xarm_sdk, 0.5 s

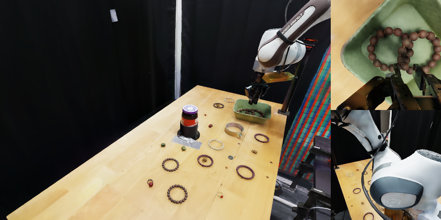R 498 -244 78, 3 0 -100, 57 82 1, 26. Camera 357 658 484, 55 -67 -50, -78 -63 -1
arm.set_servo_cartesian([497.5, -244.4, 77.8, 179.4, 1.4, 145.5])
arm.set_gripper_position(255)

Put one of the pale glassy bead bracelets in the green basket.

arm.set_servo_cartesian([554.5, -284.3, 93.9, 180.1, 0.0, 145.7])
arm.set_gripper_position(772)
